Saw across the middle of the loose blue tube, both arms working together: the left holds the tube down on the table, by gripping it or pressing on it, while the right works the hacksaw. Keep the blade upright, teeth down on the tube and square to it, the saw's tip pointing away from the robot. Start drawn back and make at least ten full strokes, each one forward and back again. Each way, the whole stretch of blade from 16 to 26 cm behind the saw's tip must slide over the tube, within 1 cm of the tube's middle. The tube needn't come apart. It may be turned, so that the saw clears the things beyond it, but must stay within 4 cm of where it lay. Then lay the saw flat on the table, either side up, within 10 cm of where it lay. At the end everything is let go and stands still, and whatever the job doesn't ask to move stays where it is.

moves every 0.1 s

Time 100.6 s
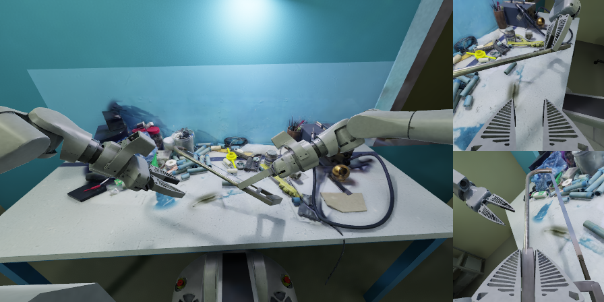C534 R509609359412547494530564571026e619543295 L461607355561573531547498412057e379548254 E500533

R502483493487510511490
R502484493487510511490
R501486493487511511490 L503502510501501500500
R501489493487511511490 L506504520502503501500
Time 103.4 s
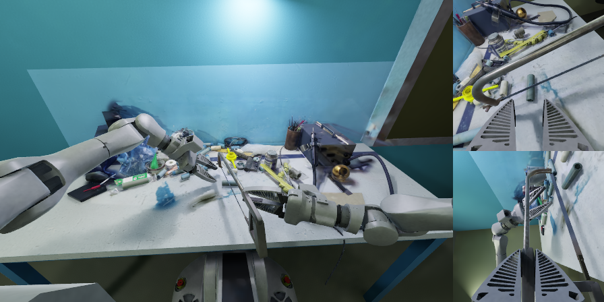C534 R511609350406502534498600491026e628553271 L486631399567572517501523403057e405548305 E500533

R500496503499502503490 L505505501501503501500e506493507
R500497502498502503490 L505504501e504492506
R500497503 L502496504
R500496502 L500497503
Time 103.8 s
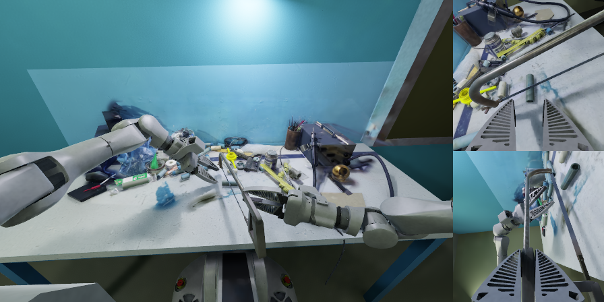C534 R511609351406501535497599489026e628553271 L487632400567573517498523403057e407547307 E500533

R500496502
R500496502
R500496502
R500497502
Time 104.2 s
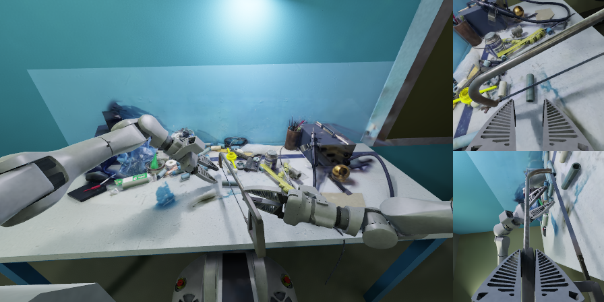C534 R511608351407500536496599489026e628553271 L487632400567573517499524403057e407547307 E500533

R500498501
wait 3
R504500502 L506505501501501500500
R508502503 L511511501
R510503503501500500490 L515518501
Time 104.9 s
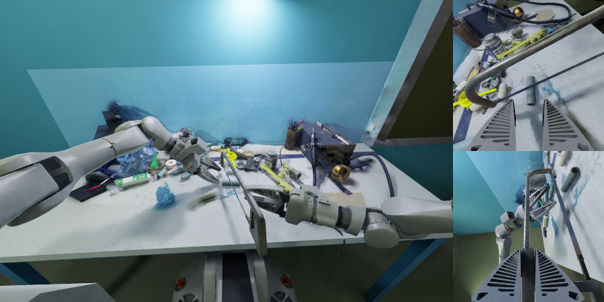C534 R514608352407499537495599489026e628553271 L490634401567572517498525403057e409548308 E500533

R510504501 L516523502500502501500
R509504501 L514520501
R509504501 L512515502
R509504501 L507511502
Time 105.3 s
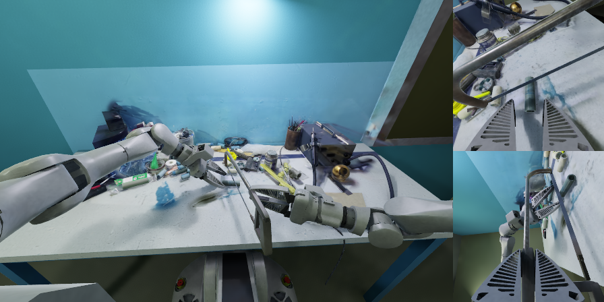C534 R518610353407499537495599490026e627554271 L495641401568572516497524403057e415550311 E500533

R510504501 L505509501
R506502500 L502507500500500500473
L499507500500500500473
L498506499500500501460e502496502
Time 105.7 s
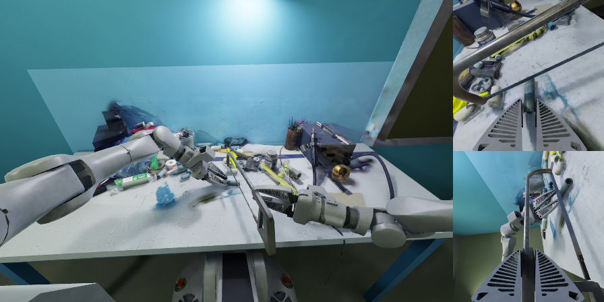C534 R520611354407499537495599489026e627554272 L496643402568572516497524403024e417550311 E500533

L499503499500500501473e501495502
L497500501500500501479
L497500500500500500480
L498501500500500500480
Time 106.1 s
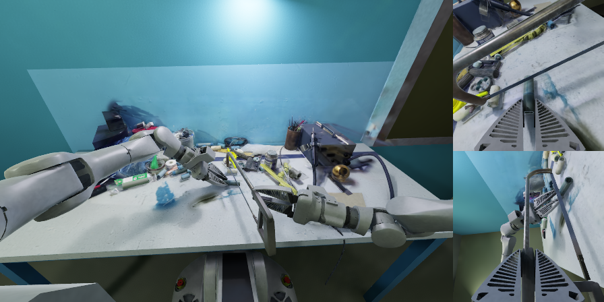C534 R520611353407499536495599490026e627554272 L496643402567572516497525403021e417549312 E500533

R496501499 L497500497496496500490
R493502499 L496499494493491501490
R491503498e499498506 L495499493492489500490
R491504498e499498506 L494499493492489500490
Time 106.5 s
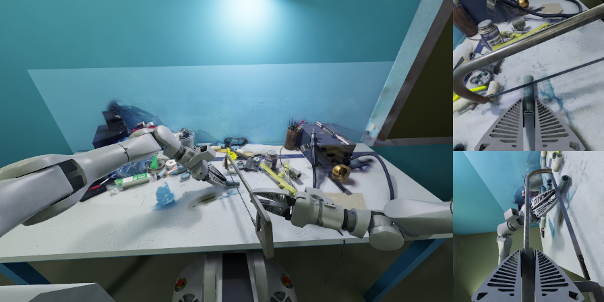C534 R517612352407500536496599489026e627554273 L495643400566574517508516402021e413549310 E500533

R490498501 L493502493491489500490
R491500500 L494501494491489499490
R491504498 L494503494492489499490
R492505497 L495503494493489499490
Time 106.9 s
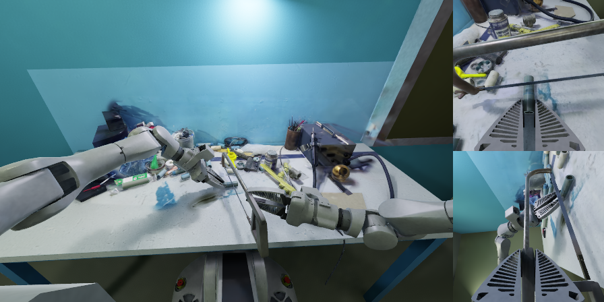C534 R514611352407499536495599491026e626554274 L494643397564575518523504403021e410550308 E500533

R494505497 L497503496495493499490
R495505498 L497503497497496499490
R495505498 L497503498497497500490
R494505497 L497503498497497500490
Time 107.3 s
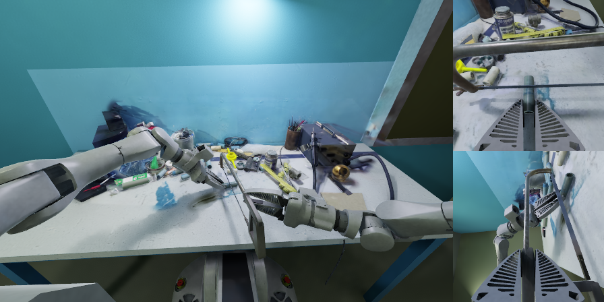C534 R512612352407499536495599491026e626555274 L493643396564575519529499404021e409550307 E500533

R496507498 L497503498
R498508499 L498503499
R500507499 L498503499
R501504499 L498503499
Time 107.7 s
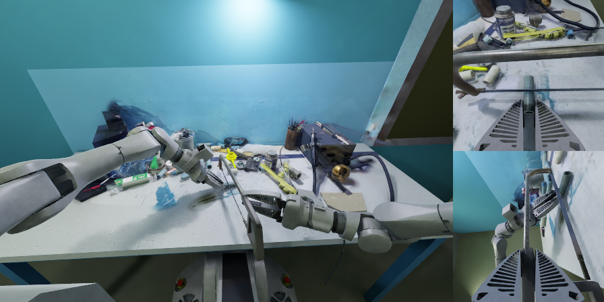C534 R511614351407499536495599490026e626555275 L493643396564575518530498404021e409550307 E500533

R501503500e500497504 L498503499
R501503500e500497504 L498502499
R500499503 L498502499
L498502499
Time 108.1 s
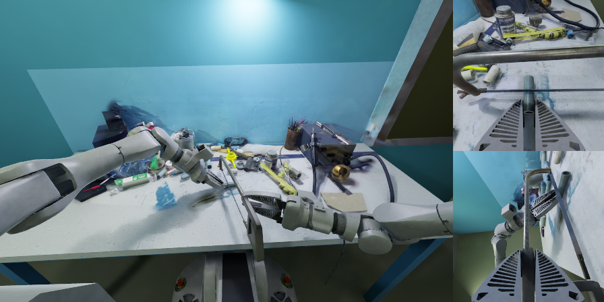C534 R511614351407499536495599490026e626555275 L493643396564575518530498405021e409550307 E500533

L498502499
L498502499
L498502499
L498502499
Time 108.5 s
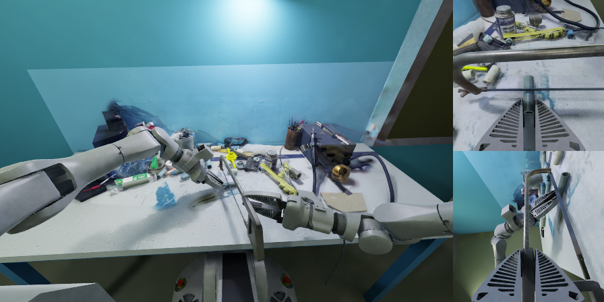C534 R512614351407499536495599490026e626554275 L493643396564575518530498405021e409550307 E500533

L498502499
R499499501 L498502499
R499500501 L498502499
R500501501 L498502499
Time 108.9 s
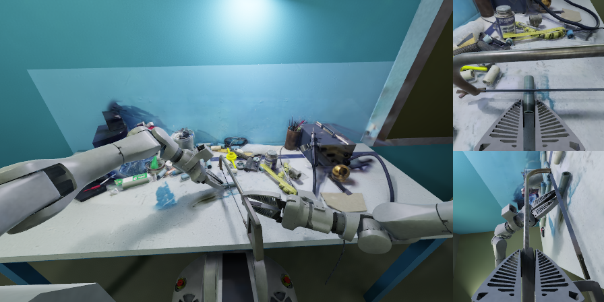C534 R511614351407499536495599490026e626554276 L493643396564575518530498405021e409550307 E500533

R501502501 L498502500
R501502501 L499502500
R500502500 L498502499
R501503500 L498502499
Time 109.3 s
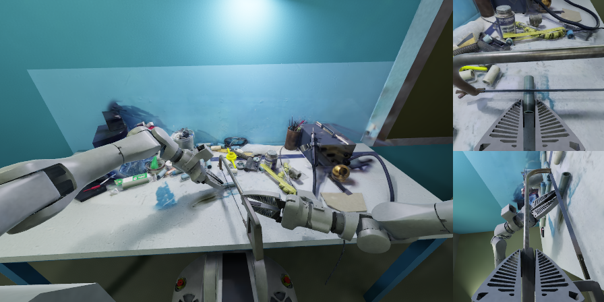C534 R511614352407499536495599490026e625555276 L493643396564575518530498405021e409550307 E500533

R501503500 L499502500
R500503501 L499502500
R499503503 L498502500
R498503509 L498502499
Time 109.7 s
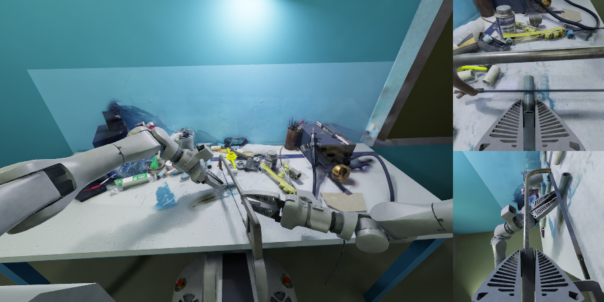C534 R511615353407499536495599490026e625555278 L493643396564575518530498405021e409550307 E500533

R497503513 L498502499
R495504518 L499502500
R493504521 L499502500
R492504525 L498502500
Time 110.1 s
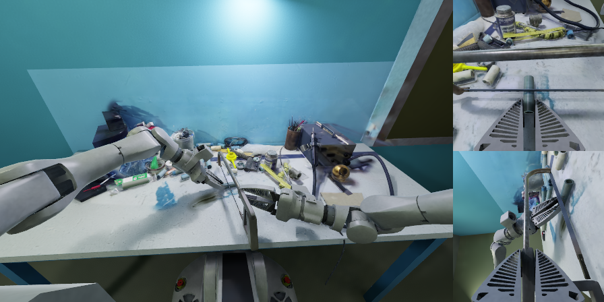C534 R508615361407498536494599490026e621557283 L493643396564575518530498405021e409550307 E500533

R492503527 L498502499
R491503530 L498502499
R491504530 L499502500
R491505530 L499502500
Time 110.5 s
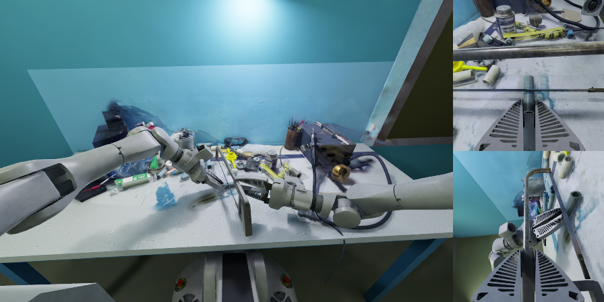C534 R505615373407498536494599490026e615560291 L493643396564575518530498405021e409550307 E500533

R491507529 L498502499
R492506526 L498502499
R493506522 L499502500
R494505518 L499502500
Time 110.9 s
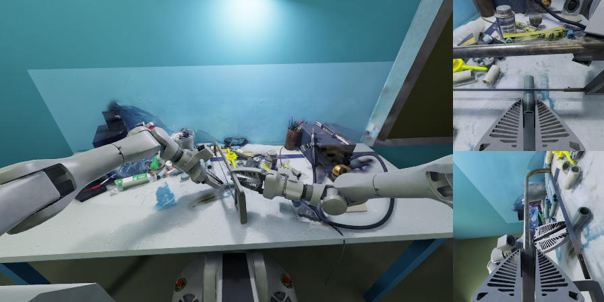C534 R502615384407498536494599491026e607563297 L493643396564575518530498405021e409550307 E500533

R495504515 L498502500
R497504510 L498502500
R499503507 L499502500
R501503500 L499502499
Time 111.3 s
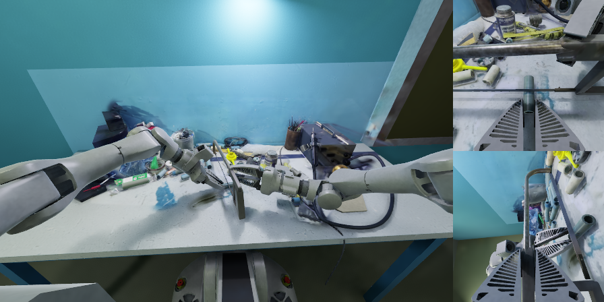C534 R501615387407499536495599490026e603564300 L493643396564575518530498405021e409550307 E500533

R502503496 L499502499
R504505490e504502495 L499502500
R506508486 L498502500
R508509480500499500490 L498502500
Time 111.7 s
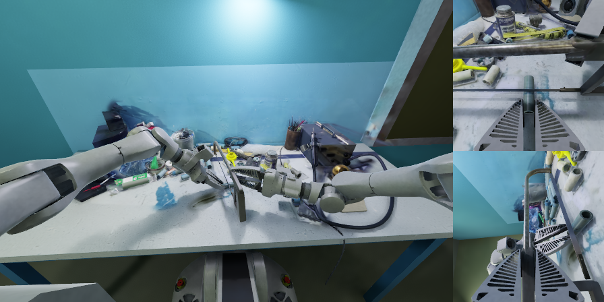C534 R502615384407498536494599491026e606564297 L493643396564575518530498405021e409550307 E500533

R508509476 L498502500
R509510471 L498502500
R510509468 L498502500
R511508466 L498502500
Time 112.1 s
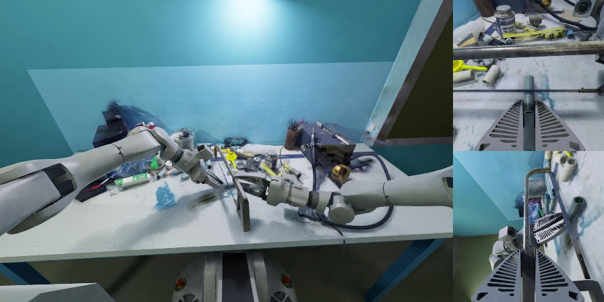C534 R505616374407497535493599491026e613562292 L493643396564575518530498405021e409550307 E500533

R511508465 L498502500
R510506466 L498502500
R510506467 L498502500
R509507470 L498502500
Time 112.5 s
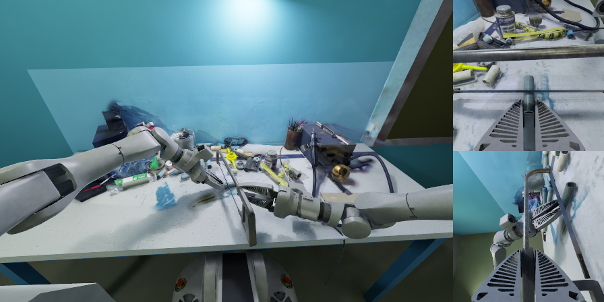C534 R508616362406497535493599491026e620559284 L493643396564575518530498405021e409550307 E500533

R509507472 L499502500
R507507476 L499502500
R506506479 L498502500
R504507484 L498502500
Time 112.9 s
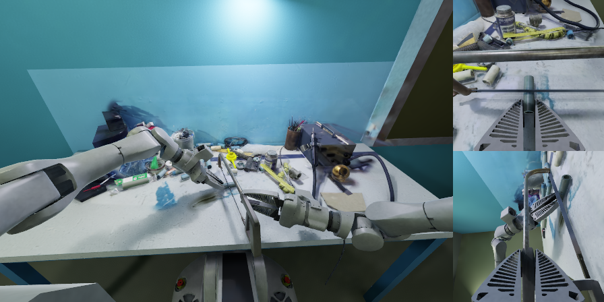C534 R511616354407497536494599491026e623557279 L493643396564575518530498405021e409550307 E500533

R502507488 L498502500
R500508494 L498502500
R499508498 L499502500
R497507505 L499502500
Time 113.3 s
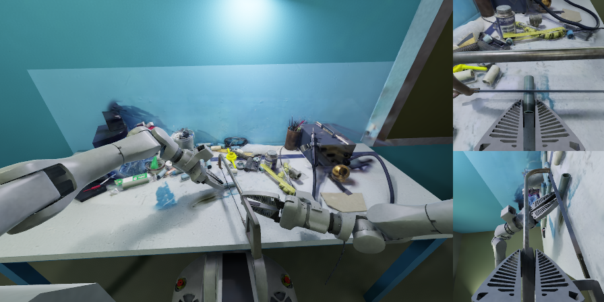C534 R511616354407497536493599491026e623557279 L493643396564575518530498405021e409550307 E500533

R496505510 L498502500
R495503517 L498502500
R495503521 L498502500
R493503526 L499502500
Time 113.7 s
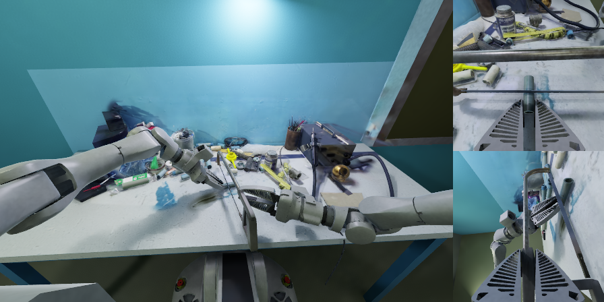C534 R508616361407497536494599490026e620559283 L493643396564575518530498405021e409550307 E500533

R492504528 L499502500
R491504530 L498502500
R491505530 L498502500
R492505530 L499502500
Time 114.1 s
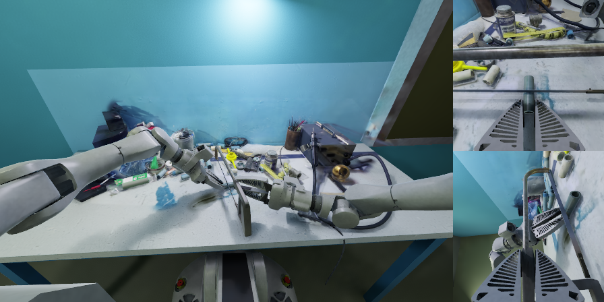C533 R505616373407497536493599490026e614562291 L493643396564575518530498405021e409550307 E500533

R492507526 L499502500
R495508516 L499502500
R496508512 L499502500
R497508512 L499502500
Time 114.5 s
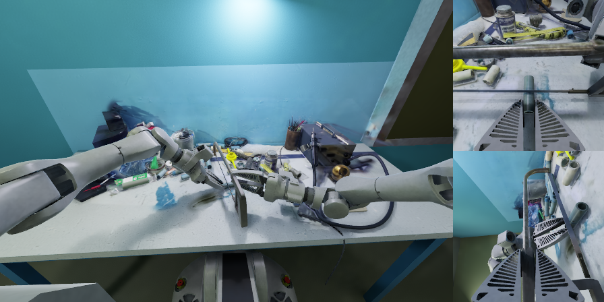C533 R503616381407497535493599491026e608564296 L493643396564575518530498405021e409550307 E500533

R497508512 L499502500
R498508507 L499502500
R498508505 L499502500
R499507505 L499502499
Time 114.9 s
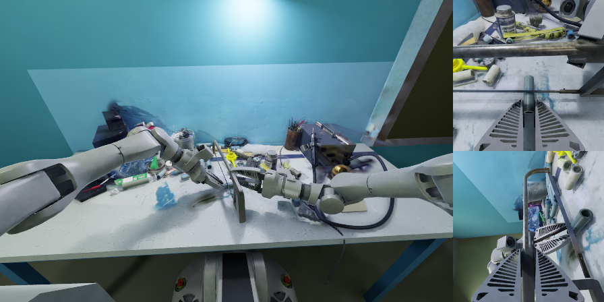C533 R502616384406497535493599491026e604565299 L493643396564575518530498405021e409550307 E500533

R499506505 L499502499
R500506505 L499502500
R500506504 L499502500
R500506504 L499502499
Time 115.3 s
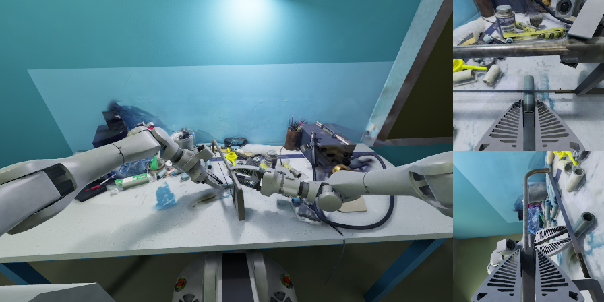C533 R501616387406497535493599491026e602566300 L493643396564575518530498405021e409550307 E500533

R500505505 L499502499
R501506503 L499502500
R501506500 L499502500
R501506499 L499502499
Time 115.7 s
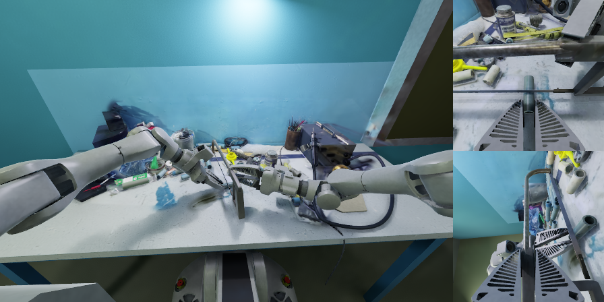C533 R501615388406497535493599491026e601566301 L493643396564575519530498405021e409550307 E500533

R501507499 L499502499
R500500500500500500490 L499502500
L499502500
L499502499
L498502499
L499502500
L499502500
L498502500
L499502500
L499502499
L499502499
L499502500
L499502500
R501500497 L499502500
R503501494 L498502500
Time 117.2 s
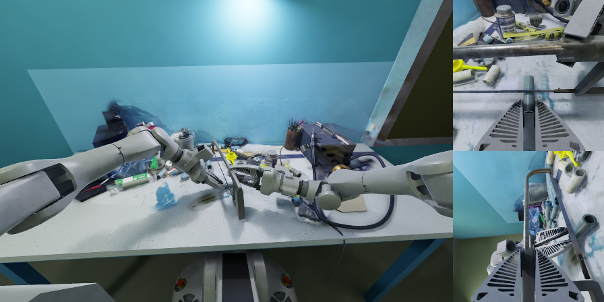C533 R501615387406497535493599491026e602566300 L493643396564575518530498405021e409550307 E500533

R505502490499500499490 L499502500
R506503487 L499502500
R508503482 L499502500
R509504479499501499490 L499502500
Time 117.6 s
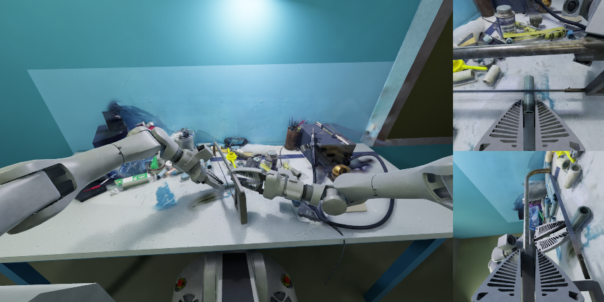C533 R503615381407497536493599490026e607564296 L493643396564575518530498405021e409550307 E500533

R510504474 L499502500
R510503471 L498502500
R510504469 L498502500
R510503469 L499502500
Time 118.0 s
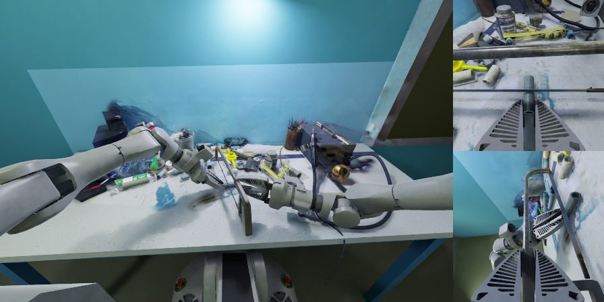C533 R506615370407498536494599490026e616561289 L493643396564575518530498405021e409550307 E500533

R510503469 L499502500
R510502469 L499502500
R509501472 L499502500
R508501474 L498502500
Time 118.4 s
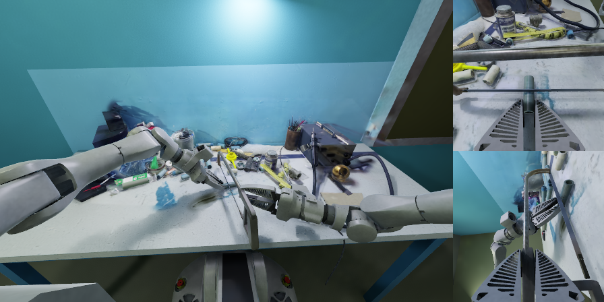C533 R510615359407498536494599490026e622558281 L493643396564575518530498405021e409550307 E500533

R507503479 L498502500
R505504482 L499502500
R503504486 L499502500
R502505489 L498502500
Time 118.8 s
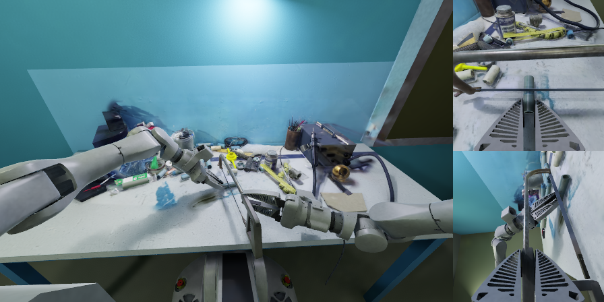C533 R511615353407498536494599490026e624556277 L493643396564575518530498405021e409550307 E500533

R500505496 L498502500
R499505500 L499502500
R497503506 L499502500
R496501511 L498502500
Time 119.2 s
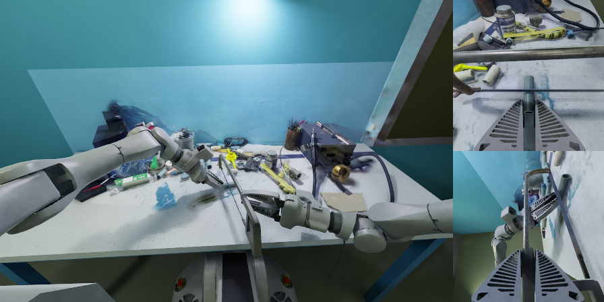C533 R511615354407498536494599490026e623557278 L493643396564575518530498405021e409550307 E500533

R494502519 L498502500
R494503524 L499502500
R492502527 L499502500
R492502529 L499502500
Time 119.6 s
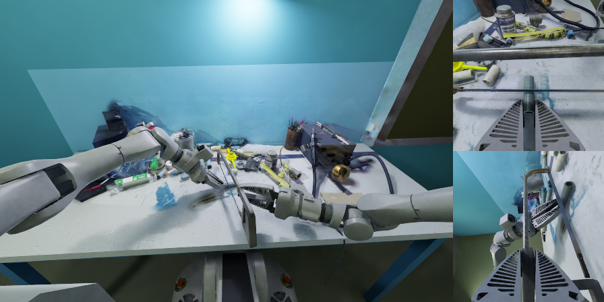C533 R508616363407498536494599490026e619559284 L493643396564575518530498405021e409550307 E500533

R491502531 L499502500
R491503532 L499502500
R491504531 L499502500
R491505530 L499502500
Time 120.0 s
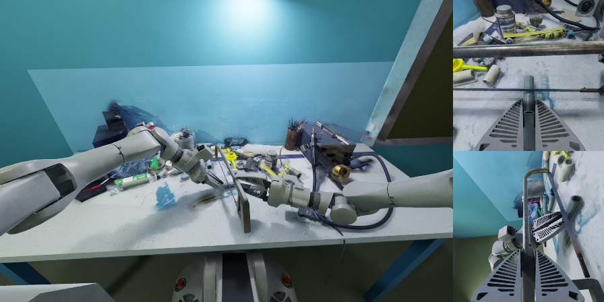C533 R505616376407498536494599490026e612562292 L493643396564575518530498405021e409550307 E500533

R492507527 L499502499
R492506524 L499502500
R493505519 L499502500
R495506515 L499502499
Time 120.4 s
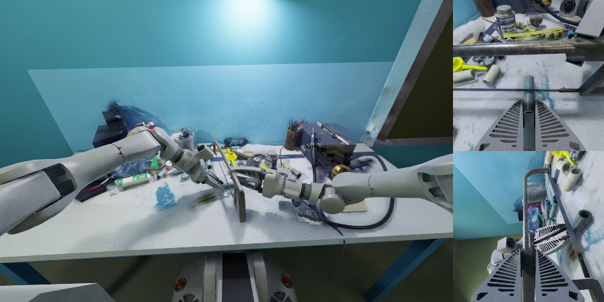C533 R502616385407497536493599490026e605565298 L493643396564575519530498405021e409550307 E500533

R497506510 L499502499
R498503507 L499502500
R500502501 L499502500
R502502497 L499502500
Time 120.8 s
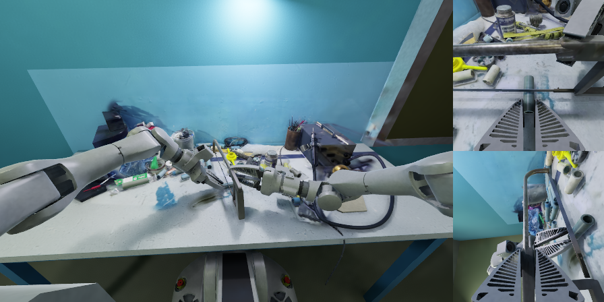C533 R502616387407498536493599490026e603566299 L493643396564575519530498405021e409550307 E500533

R504503491 L499502500
R505505486 L499502500
R507506481 L499502500
R508507477 L499502500
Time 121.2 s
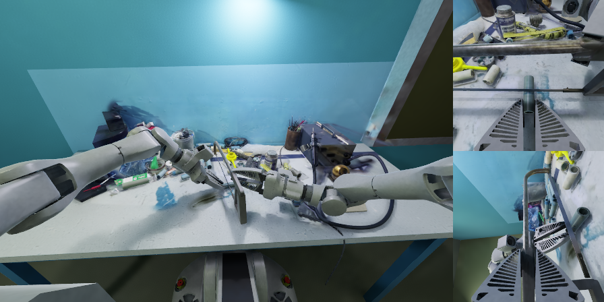C533 R503616382407497536493599490026e607564296 L493643396564575518530498405021e409550307 E500533

R509506472 L499502500
R510506469 L499502500
R510506468 L499502500
R510506468 L499502500
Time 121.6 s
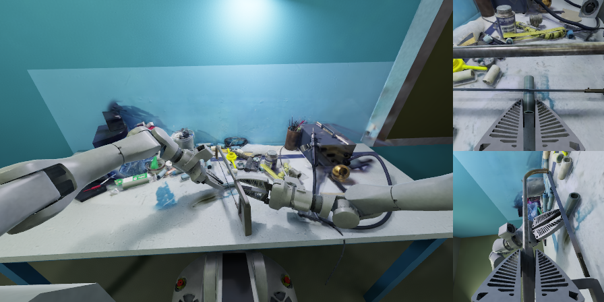C533 R506616370407497536493599490026e615561289 L493643396564575518530498405021e409550307 E500533

R510506468 L499502500
R510505469 L498502500
R509505471 L499502500
R508505473 L499502500
